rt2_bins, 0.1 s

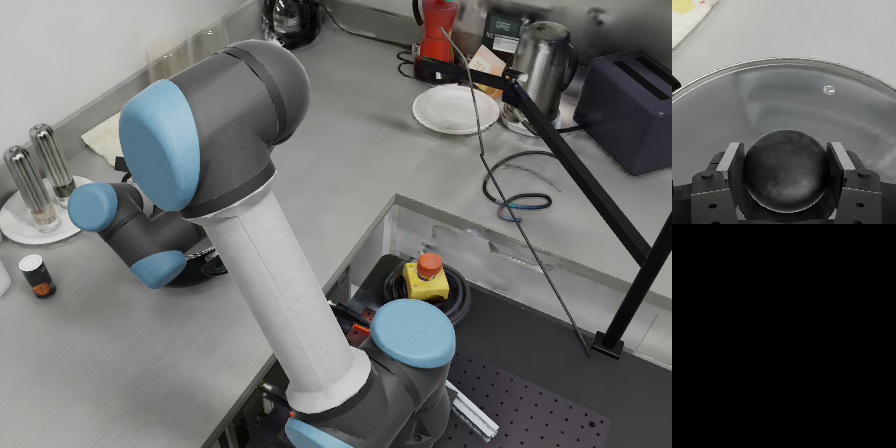R 126 579 156, 73 23 -65, 30 -95 0, 43. Camera -472 -156 981, 61 36 -71, 51 -86 0

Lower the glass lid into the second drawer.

0 138 121 138 127 129 120 247
